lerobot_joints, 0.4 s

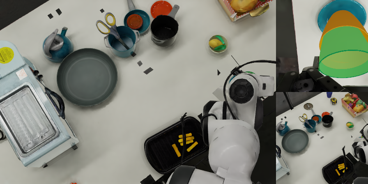R joints -33 28 -29 -123 -18 175 47, 320 -599 112, 4 -52 -86, 99 10 -2, 77. Camera 315 -61 1281, 19 -14 -97, -60 -80 0
{"j1.pos": -32.6, "j2.pos": 28.2, "j3.pos": -29.5, "j4.pos": -122.8, "j5.pos": -18.2, "j6.pos": 175.2, "j7.pos": 46.9, "grip.pos": 88}

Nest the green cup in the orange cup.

{"j1.pos": -33.4, "j2.pos": 31.2, "j3.pos": -28.9, "j4.pos": -120.9, "j5.pos": -16.9, "j6.pos": 177.2, "j7.pos": 48.4, "grip.pos": 43}
